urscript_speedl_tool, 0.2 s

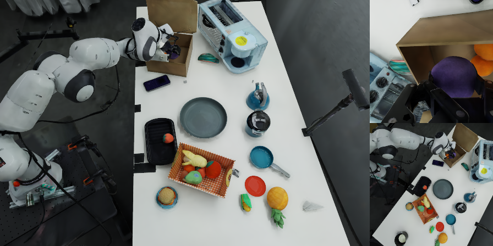R -56 1002 973, 41 85 34, -88 28 39, 66. Camera 1122, 1 89 46, 100 -1 0

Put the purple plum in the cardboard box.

speedl(in_tool([0.039, 0.030, 0.130, -0.02, -0.04, 0.01]), a=5)
rq_move(179)
